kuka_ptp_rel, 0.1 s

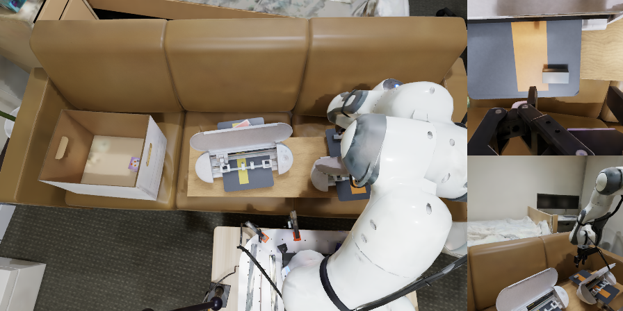R joints -13 42 -8 -118 15 158 -35, 521 -224 245, -2 -1 -100, -6 100 -1, 76. Camera 155 203 1242, 26 4 -96, 0 -100 -4

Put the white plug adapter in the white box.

PTP_REL {A1 -0.46, A2 1.80, A3 0.67, A4 0.95, A5 0.16, A6 0.85, A7 0.03}
GRIP(76.4)
